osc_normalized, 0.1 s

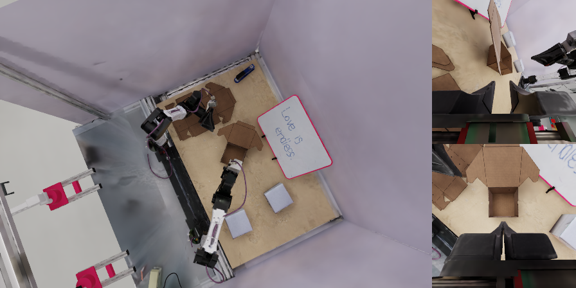R 305 -3 196, 56 51 -65, 67 -74 0, 0. L 321 245 113, 48 -86 -14, -38 -35 85, 37. Camera 236 43 1490, 4 8 -100, 89 -45 0

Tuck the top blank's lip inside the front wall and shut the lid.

[0.000, 0.000, 0.000, 0.000, 0.000, 0.000, 1.00, 0.084, -0.019, -0.006, -0.054, 0.051, 0.012, 0.15]
